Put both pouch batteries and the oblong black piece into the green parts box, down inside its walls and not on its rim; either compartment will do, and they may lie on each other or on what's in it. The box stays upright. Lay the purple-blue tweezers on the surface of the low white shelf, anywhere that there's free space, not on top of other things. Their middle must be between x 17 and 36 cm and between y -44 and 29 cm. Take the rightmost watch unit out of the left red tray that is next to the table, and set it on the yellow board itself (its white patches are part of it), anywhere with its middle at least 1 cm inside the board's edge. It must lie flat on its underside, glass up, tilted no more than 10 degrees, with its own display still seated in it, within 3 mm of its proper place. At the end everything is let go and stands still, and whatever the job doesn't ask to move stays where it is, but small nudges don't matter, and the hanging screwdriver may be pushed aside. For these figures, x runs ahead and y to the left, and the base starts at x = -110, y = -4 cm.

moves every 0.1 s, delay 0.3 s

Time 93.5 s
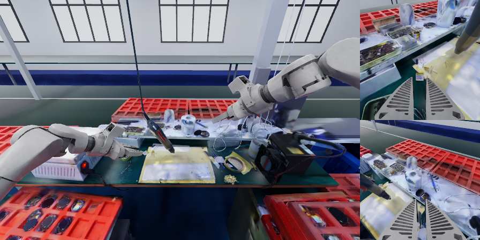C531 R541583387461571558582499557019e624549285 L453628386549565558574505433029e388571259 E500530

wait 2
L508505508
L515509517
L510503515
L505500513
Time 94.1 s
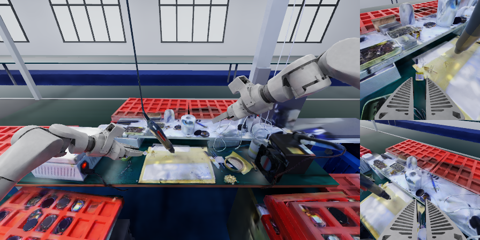C531 R541583387461571558582499557019e624549285 L454629386549566557574504433029e388571260 E500530

L505506510
L504506508
L502503505
L500503503
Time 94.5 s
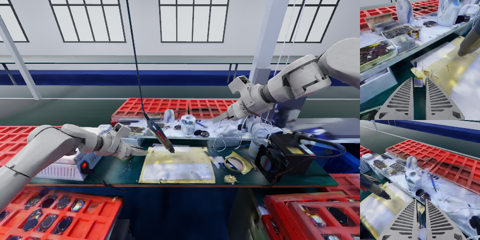C531 R541583387461571558582499557019e624549285 L458632390549566557574504432029e391573264 E500530

L499503502
L499502501500499500495
L499502501500500500495
L499502500500500500492
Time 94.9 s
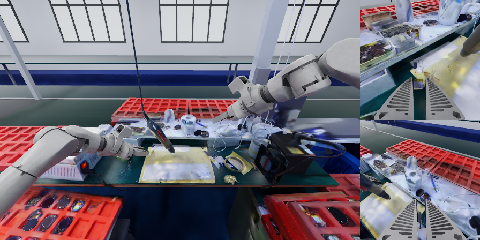C531 R541583387461571558582499557019e624549285 L459634392549566557574504433030e392574266 E500530

L499502500500500500492
L499501500500500500492
L499501500500500501492
L499501500500500501495
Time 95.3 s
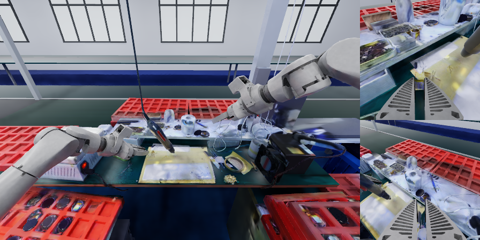C531 R541583387461571558582499557019e624549285 L459634392549565558574504433021e392574266 E500530

L499501500500500500495
L499497500500500500506
L499492500
L500486500
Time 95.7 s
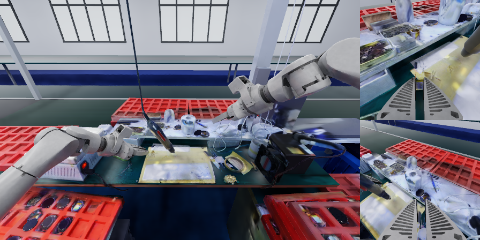C531 R541583387461571558582499557019e624549285 L459634392549565558574504433019e392574266 E500530

L501481500
L503483499
L503486500
L503491500
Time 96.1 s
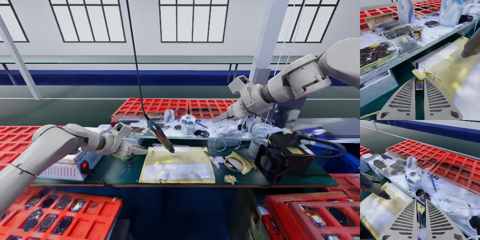C531 R541583387461571558582499557019e624549285 L458631392548566558574505433019e391573266 E500530

L502494500
L503497499
L503497499
L503497499
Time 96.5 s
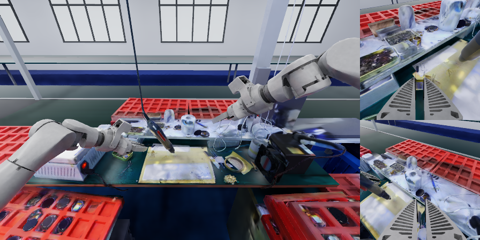C531 R541583387461571558582499557019e624549285 L458628392548566558574505433019e391572267 E500530

L503497499
L502498499
hold
hold
hold
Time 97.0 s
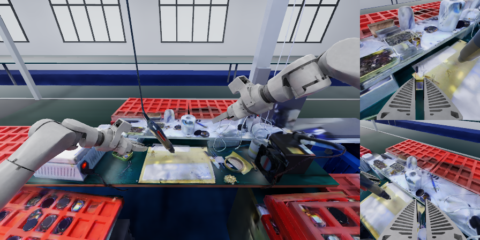C531 R541583387461571558582499557019e624549285 L459627392549565558574504433019e391572267 E500530

hold
L495498499499500501500
L489496497497500502500
L475493494494502504500
L462492491492503506500
L453494492492502507500
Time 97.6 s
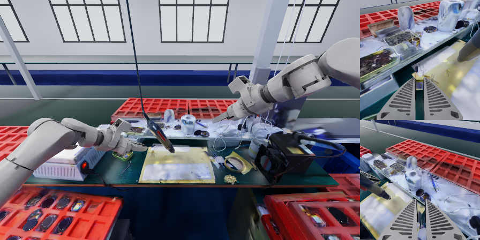C531 R541583387461571558582499557019e624549285 L458627391549566557574504432019e390570267 E500530

L452500492492502508500
L462502496495502506500
L473499501498501504500
L487501502
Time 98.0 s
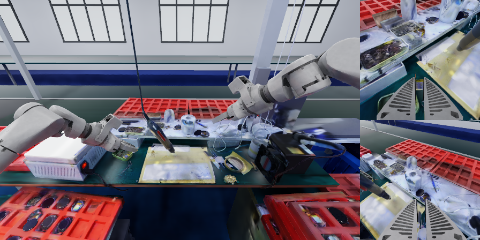C531 R541583387461571558582499557019e624549285 L445626386546576546570500429019e386559270 E500530

L494500502
L497500502
L498501501
L498501502
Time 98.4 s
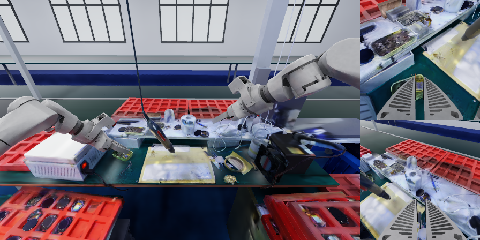C531 R541583387461571558582499557019e624549285 L437626385544579542569501428019e385552271 E500530

L498501502
hold
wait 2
L500504500
L500507500
